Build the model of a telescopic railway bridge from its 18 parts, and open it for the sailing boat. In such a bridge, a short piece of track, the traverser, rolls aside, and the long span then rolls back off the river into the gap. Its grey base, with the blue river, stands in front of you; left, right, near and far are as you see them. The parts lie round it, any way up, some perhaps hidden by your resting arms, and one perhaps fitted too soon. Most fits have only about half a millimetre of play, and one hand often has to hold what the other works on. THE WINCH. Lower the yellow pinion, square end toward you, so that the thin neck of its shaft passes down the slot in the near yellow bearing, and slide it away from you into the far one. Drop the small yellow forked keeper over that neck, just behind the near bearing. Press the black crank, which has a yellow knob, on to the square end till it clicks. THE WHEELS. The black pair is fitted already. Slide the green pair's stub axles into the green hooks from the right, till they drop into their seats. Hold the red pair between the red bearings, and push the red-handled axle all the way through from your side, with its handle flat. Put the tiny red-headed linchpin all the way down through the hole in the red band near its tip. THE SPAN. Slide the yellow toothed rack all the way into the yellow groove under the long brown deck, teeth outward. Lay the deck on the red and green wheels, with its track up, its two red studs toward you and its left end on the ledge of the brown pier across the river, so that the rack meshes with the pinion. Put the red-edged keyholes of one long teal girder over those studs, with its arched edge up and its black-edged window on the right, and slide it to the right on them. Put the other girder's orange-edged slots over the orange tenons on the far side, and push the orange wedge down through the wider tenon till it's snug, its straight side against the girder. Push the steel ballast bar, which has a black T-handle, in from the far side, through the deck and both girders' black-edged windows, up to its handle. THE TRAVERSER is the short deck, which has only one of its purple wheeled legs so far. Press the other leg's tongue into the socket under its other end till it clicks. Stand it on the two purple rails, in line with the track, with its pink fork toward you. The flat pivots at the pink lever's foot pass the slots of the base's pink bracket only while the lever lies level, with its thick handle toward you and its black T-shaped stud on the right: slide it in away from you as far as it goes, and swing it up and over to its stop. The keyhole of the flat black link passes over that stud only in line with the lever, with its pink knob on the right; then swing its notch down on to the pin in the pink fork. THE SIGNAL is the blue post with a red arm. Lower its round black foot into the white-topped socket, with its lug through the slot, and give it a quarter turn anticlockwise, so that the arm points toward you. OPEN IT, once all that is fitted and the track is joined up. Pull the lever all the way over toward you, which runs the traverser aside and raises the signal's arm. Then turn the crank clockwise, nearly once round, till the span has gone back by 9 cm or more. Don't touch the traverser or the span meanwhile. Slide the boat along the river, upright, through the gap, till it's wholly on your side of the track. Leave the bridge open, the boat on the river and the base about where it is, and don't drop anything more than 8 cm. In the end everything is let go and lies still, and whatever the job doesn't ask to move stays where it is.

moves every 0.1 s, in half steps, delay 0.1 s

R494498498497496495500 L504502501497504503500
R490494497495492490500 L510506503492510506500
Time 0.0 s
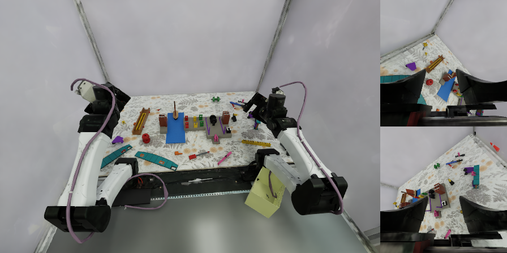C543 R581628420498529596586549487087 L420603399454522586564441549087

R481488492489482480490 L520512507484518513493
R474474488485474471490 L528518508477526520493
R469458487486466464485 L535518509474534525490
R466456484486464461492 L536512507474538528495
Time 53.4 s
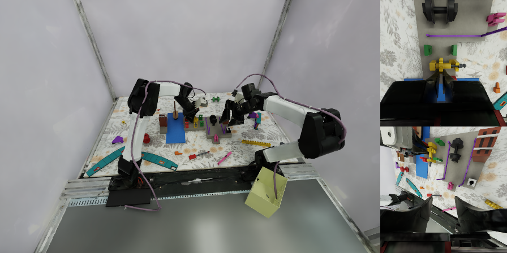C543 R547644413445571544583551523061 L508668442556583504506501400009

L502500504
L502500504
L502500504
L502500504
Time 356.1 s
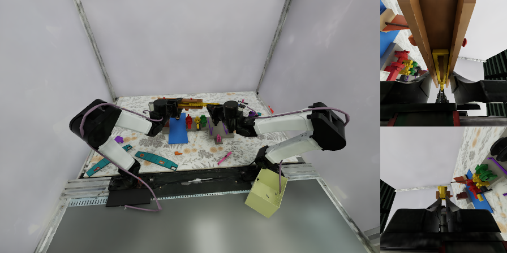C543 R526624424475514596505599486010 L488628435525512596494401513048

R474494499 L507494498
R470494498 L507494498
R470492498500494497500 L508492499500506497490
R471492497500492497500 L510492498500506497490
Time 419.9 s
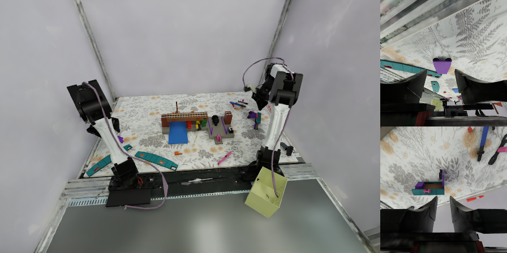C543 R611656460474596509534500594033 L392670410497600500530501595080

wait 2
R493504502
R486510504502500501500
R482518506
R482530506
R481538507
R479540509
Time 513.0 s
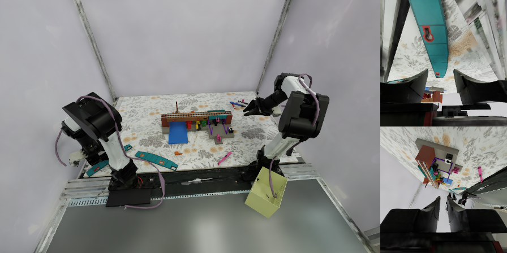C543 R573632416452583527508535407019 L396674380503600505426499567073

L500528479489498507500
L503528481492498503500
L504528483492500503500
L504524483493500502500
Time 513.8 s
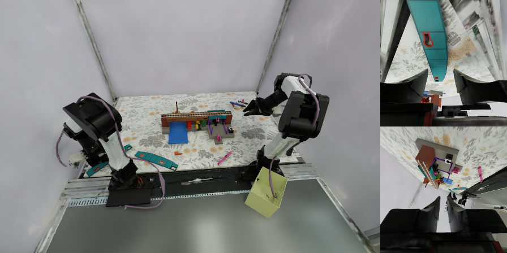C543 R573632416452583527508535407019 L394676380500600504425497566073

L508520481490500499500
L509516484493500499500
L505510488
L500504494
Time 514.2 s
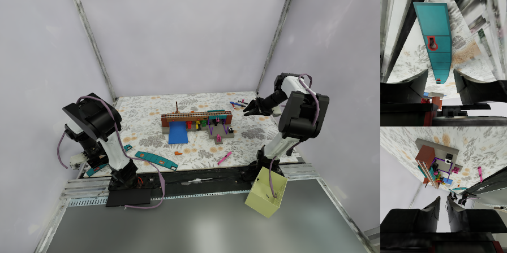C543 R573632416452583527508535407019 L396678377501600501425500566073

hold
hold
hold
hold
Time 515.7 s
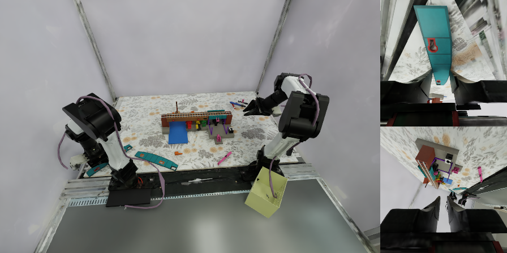C543 R573632416452583527508535407019 L396679377500600500425500566049

L500498500500500500460
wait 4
R493496502506494500500 L500490500
R488492505510490501500 L499482502
R477484512520478498500 L499462507
R467478517530466499500 L499444510
R458470524539458497500 L500430516
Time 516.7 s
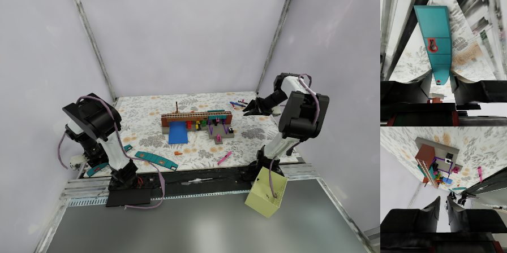C543 R571632416450583527513538408019 L396677377501600500425501567049

R460464531545454497500 L499426520
R460460537548454496500 L510428522
R460458537551452496500 L519430524501500498490
R459460536551452496500 L534434534506508502490
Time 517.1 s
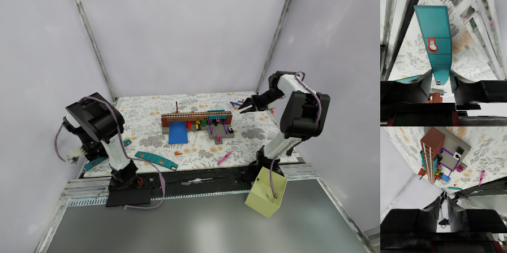C543 R566628419446579530531552420019 L397669381500600501427499568049

R459460536552452497500 L546436542513516506490
R460460534552454497500 L560442549521524510490
R462460536552456497500 L568446556525530511490
R468464531544464498500 L554460544520524507490
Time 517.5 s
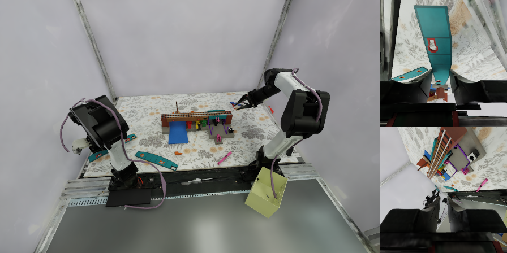C543 R560625422440574532546564439019 L404661388494600508437490577049

R468462531545466499500 L561470542521524503490
R467462529545466499500 L564478542520526501490
R469466526540470500500 L559482535518522500490
R467462529543466500500 L563476543523528501490
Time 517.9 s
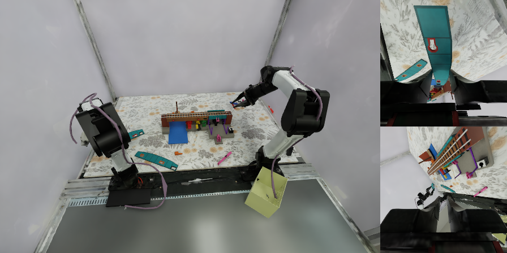C543 R556622424436569534554572456019 L414657394494598516451483585049

R465462531545466499500 L562472551526528501490
R468464528543470500500 L552476547524524502490
R465462528544468501500 L559472554527526502490
R464460530547466501500 L561470555528526501490
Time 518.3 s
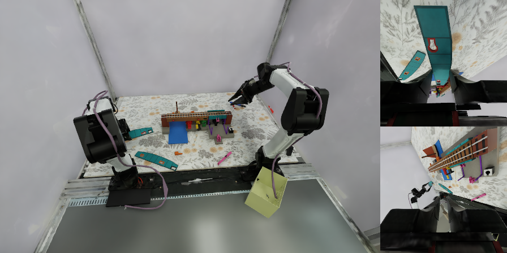C543 R553620426433565535559576472019 L423655399496597525465475590049

R467460529544468501500 L555472553527524499490
R464462527546468502500 L562468556530526499490
R464462527546468502500 L565464559531526498490
R464462527546470502500 L564464558531524498490
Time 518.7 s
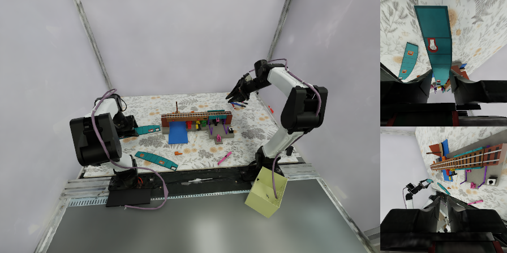C543 R549617428428561535562578491019 L432653404499594533479467592049

R462460528546468502505 L571460561532524496490
R461460527546468502505 L570456566534524495490
R460460529546468502500 L573452568535524493490
R458462527546468502500 L578448572536524492490
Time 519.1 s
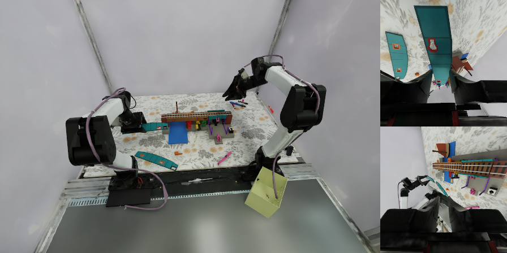C543 R544615430424556533562578509023 L443650410506591542492459591049

R458464524544468504500 L581444575536522489490
R458466524544468504500 L583440579536520489490
R465468523539474504500 L567440573535514490490
R463468521540474503500 L567432576536514489490
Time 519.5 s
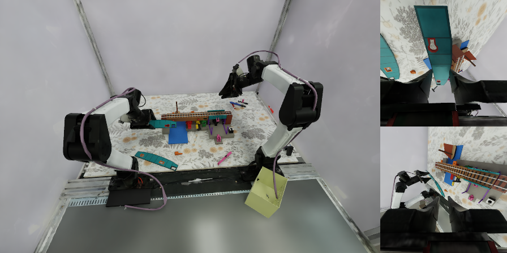C543 R540614432420552530559576526023 L455648415514587547503452588049

R463468521540474503500 L571428577537512487490
R458468522541470501500 L581426580537514484490
R462470520537474503500 L574430574536512486490
R461474521537474503500 L574428574536510483490
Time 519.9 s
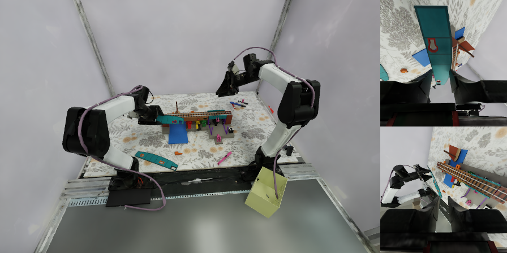C543 R536613434418549528557572540023 L465645421521582553508445583049

R457476519537472503500 L578424575537510482490
R453476521538470501500 L588418578538510480490
R457476519536474502500 L578420572535508480490
R457480516537474500500 L578418572537506479490
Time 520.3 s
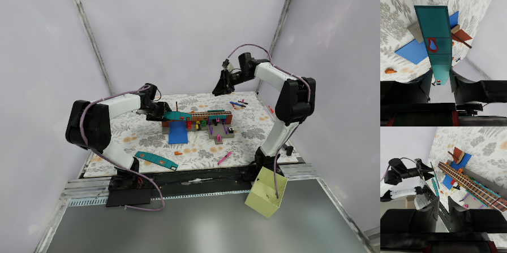C543 R531613435415548523553567552023 L476643427528577557511438578049

R456484515537474500500 L575416572536504476490
R454484516537472500500 L578416572536504476490
R459486517533476502500 L567418566534504479490
R467486517527482502500 L560418559534502479490
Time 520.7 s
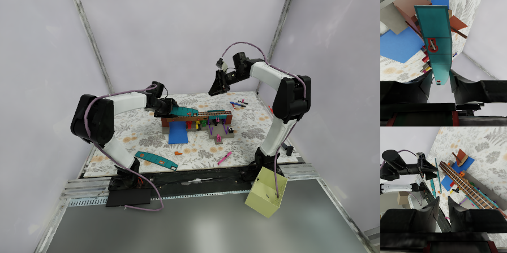C543 R526614436414548519548561563023 L485640432535571561510433573049

R474482515523488504500 L550418556533500480490
R475478513520492504500 L545422552530500481490
R475478513519492506500 L541426548528500482490
R478480513517494504500 L536428544527500484490
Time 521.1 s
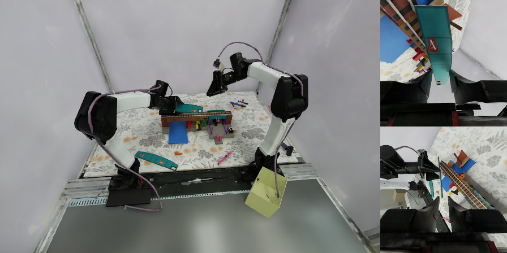C543 R524615436414548517546559566023 L490637435538567564507429570049

R480480514516494506500 L533430541524500484490
R483480514515496505500 L531430540524500484490
R484482513515496505500 L531430540524500484490
R484482513515496505500 L533430539524500484490
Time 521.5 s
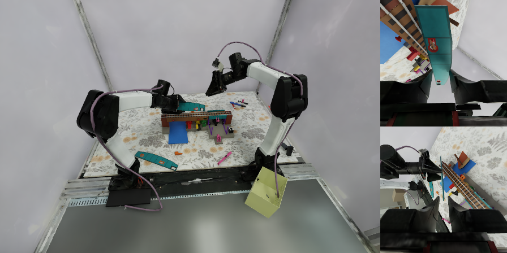C543 R524615436414547517545558567023 L493636437540565565506427568049

R485480511513496503500 L528432535523500485490
R488482511513496503500 L522434532522498487490
R492486509509498502500 L518436531522498487490
R498494506506500502500 L515438531522498490490
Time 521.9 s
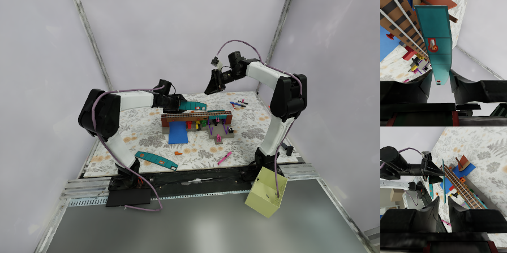C543 R522613438413545518544556571023 L495636437541563566505426568049

L515438529522498490490
L515440529520498489490
R501502496 L512444526519500490490
R501504496 L509458521514500493490
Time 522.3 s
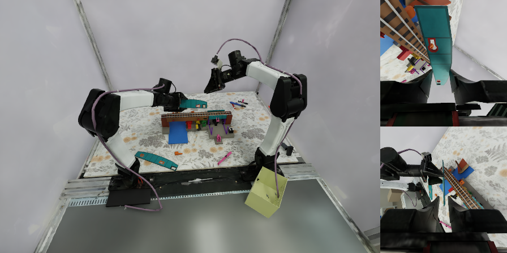C543 R521612439412544519543554572023 L496631440542558569503423563049

R501504496 L504476511508500497490
R501504496 L503494503
R501504496 L498504499
R501504496 L497508497
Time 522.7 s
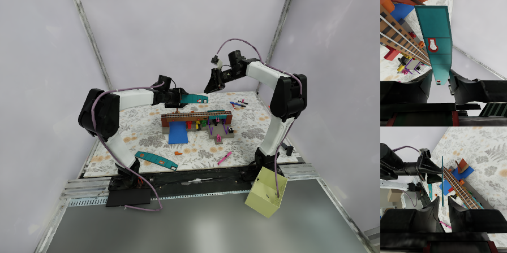C543 R521612439412544519543554572023 L497627442543554572501420560049

R501504496 L497508497
R501504496 L498508496
R501502496 L500508497
L500508497
L498508496
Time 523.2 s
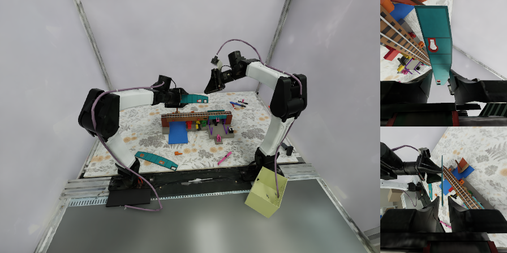C543 R522613438412544519543555572023 L497627442543554572501420560049

L498508496
L498508496
L498508496
L497508497
L497508497
L497508497
L500508497
L500508497
L500508497
L500508497
L498506499
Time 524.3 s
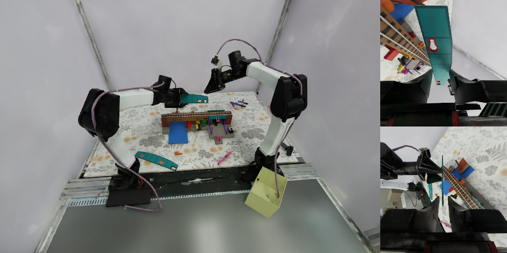C543 R522612438412544519543555572023 L497627442543554572501420560049

L498506499
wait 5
R494506500
R487508502
R474514506
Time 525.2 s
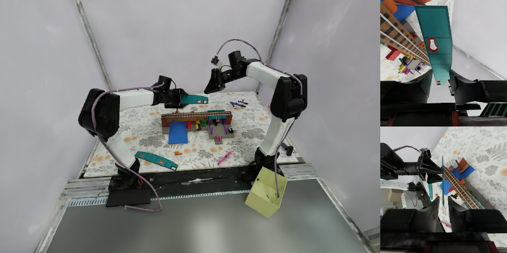C543 R521613438412545518543555571023 L497628441543555571501420560049

R461518514501500498500
R454524523
R450532534
R465530538504504498500
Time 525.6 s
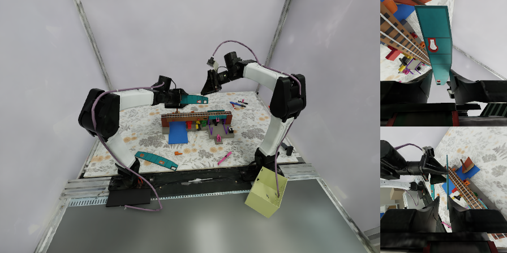C543 R515614436412544515540556572023 L497628441543555571502421561049

R467530538504506498500
R470528535503506497500 L502492501
R467528532503506497500 L503490503
R474528530503504497500 L503490503
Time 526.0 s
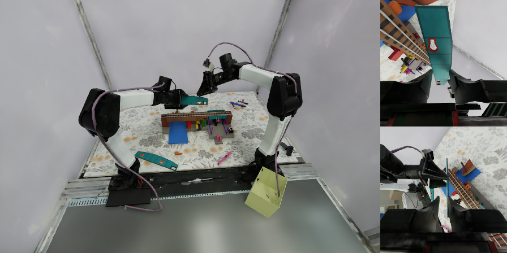C543 R511616437412544516541556572023 L496629441543557571503421562049

R475526529 L503488503
R477526527 L502486504
R475526526 L503486505504500495490
R476526524 L503486505504500495490
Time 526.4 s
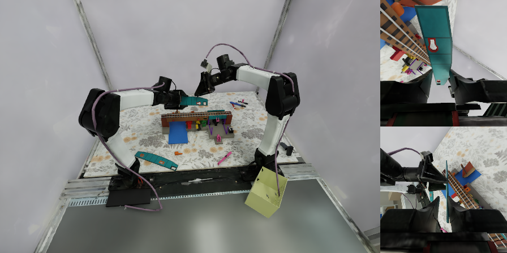C543 R508617439411544516541555573023 L496630441542557570503422562049

R478526523 L505484504504500495490
R476528522 L505484504505500497490
R480526520 L505484504505500497490
R483526517497504495500 L503484505505500497490
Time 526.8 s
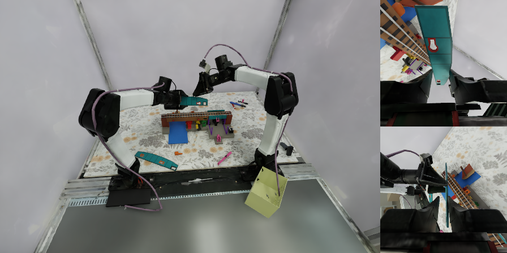C543 R506618440411543517541554574023 L496630441542558570502422562049

R488526514497504495500 L503486505505500497490
R488524514497502495500 L503486505505500497490
R490524512495502496500 L503486505505500497490
R491526511495502496500 L502486504
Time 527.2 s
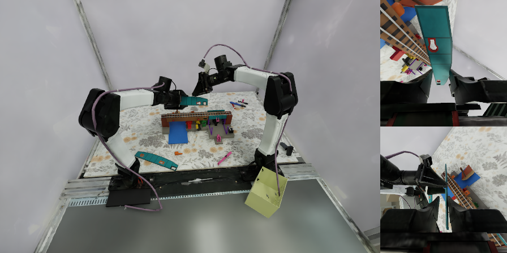C543 R506618440411543518541554574023 L496630441542557570502422562049

R492524509495502496500 L502488504
R496522505494502495500 L502488504
R497520503495502493500 L506486502
R499518502497502495500 L507484501504504495490
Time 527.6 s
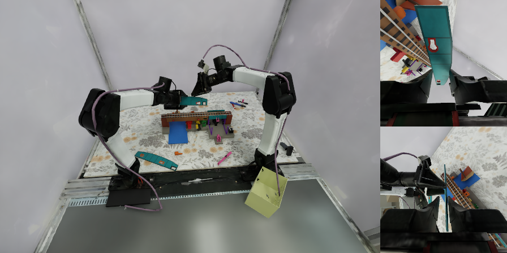C543 R505618442411543518541554573023 L495630441540557571502422562049

R500518500497502495500 L507486501504504495490
R505504504 L498506493
R509490508 L495520488489500507490
R509490508 L495520488489500507490
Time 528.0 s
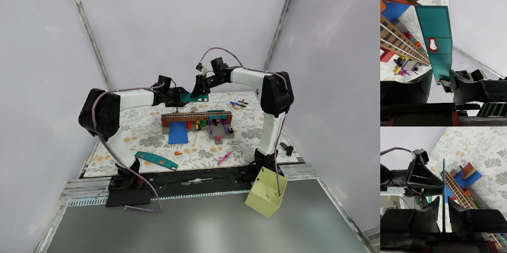C543 R504622441413546516543555572023 L497626443544551574499418557049

R508490507 L493520489489500507490
R506490505 L491520489489500507490
R504490501 L492520491492500506490
R504490501 L494518492492500506490
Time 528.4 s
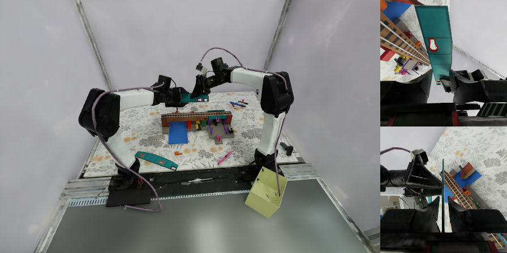C543 R504622441413546517543555571023 L497626442544553573500419559049

R504490501 L495514493496500505490
R503490500 L495508496
R501490498 L497504500
R500492497
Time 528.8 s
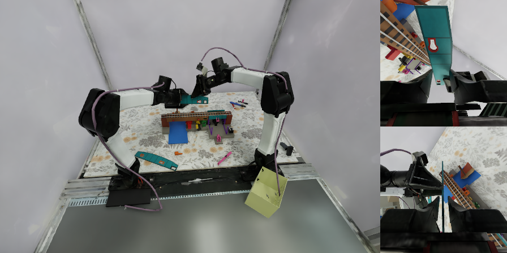C543 R504622441413546517543555571023 L497628441544555571501421561049

R498494499
hold
hold
hold
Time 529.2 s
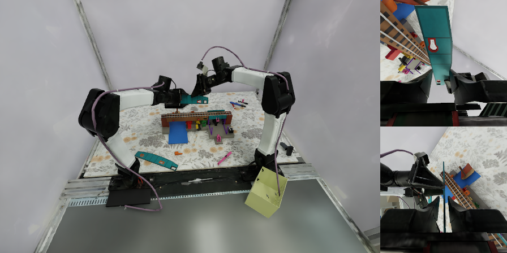C543 R504621441413545518543555572023 L497628441544555571501421561049

R497504503
R499506504
R499506504
R499506504
R499506504
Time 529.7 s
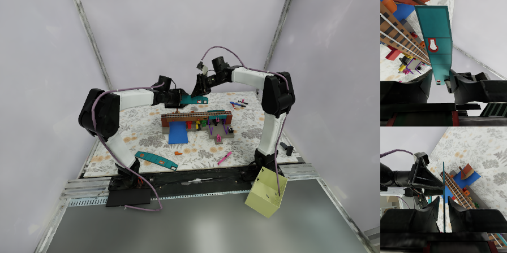C543 R504621441413545518543554572023 L497628441544555571502420560049

R497506503
R499506504
R499506504
R500506503
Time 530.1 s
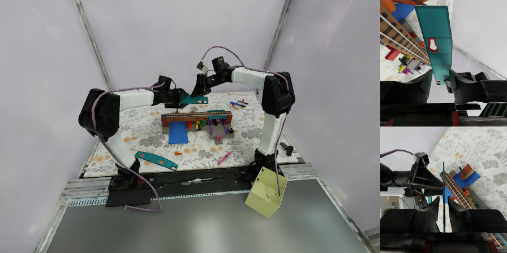C543 R504620441413545518543554572023 L497628441544555572502420560049

R499506502
R499506502
R499508502
R499508502
R499508502
R500506500
R500504500
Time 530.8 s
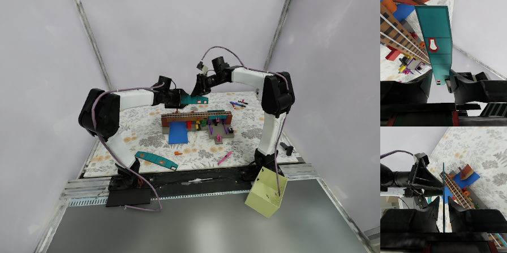C543 R504621442413545518543554572023 L497628441544555571502420560049

hold
hold
hold
R498500499500498500477
R500500497499498502477
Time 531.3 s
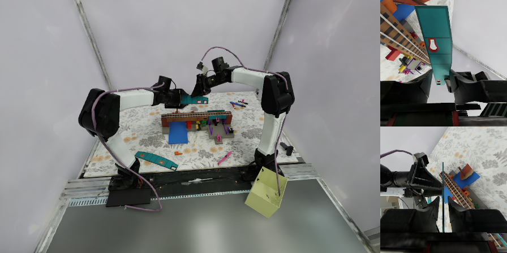C543 R504621442413545518543554572015 L497628441544555571502420560049

R501500498499498502486
hold
hold
hold
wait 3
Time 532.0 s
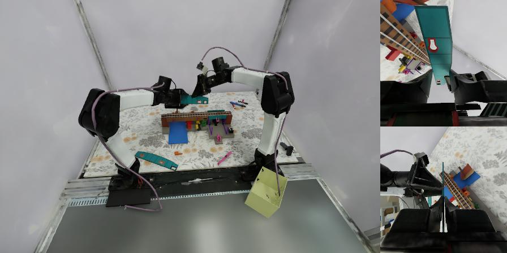C543 R504621442412545517542555572005 L497628441544555571502420560049

hold
L500500500498498499515
L501500498498500499515
L500500500498498499514
hold
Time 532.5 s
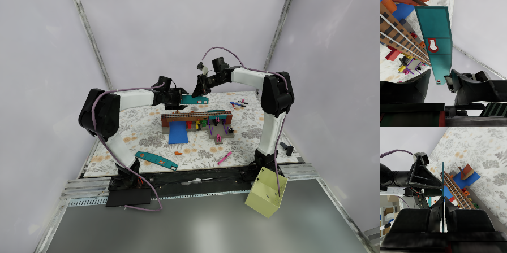C543 R505621442412545517542555572005 L497628441544555571502420560062

R497498497
R497500497
R497500497
hold
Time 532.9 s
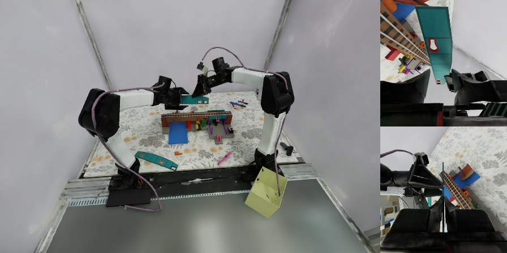C543 R505621442412545517542555572005 L497628441544555571501420560062

hold
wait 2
L492496493
L488492487
L482486474500502506500
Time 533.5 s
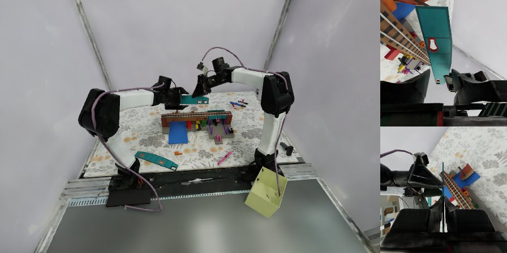C543 R505621442412545517542555572005 L497627441544554572500420560062

L477486462501506511500
L477502462505512522500
L480518465508518536500
L482534469513524546500
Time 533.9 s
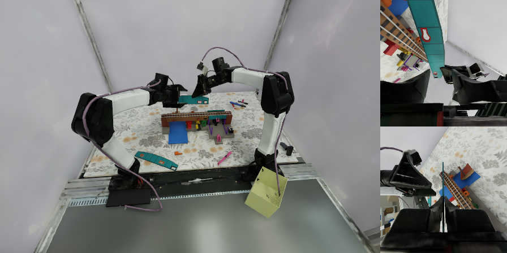C543 R505622442412545517542555572005 L495620437545551574504416555062

L482542472515528553500
L481540470517530554500
L479532472518532555500
L479530472521532555500
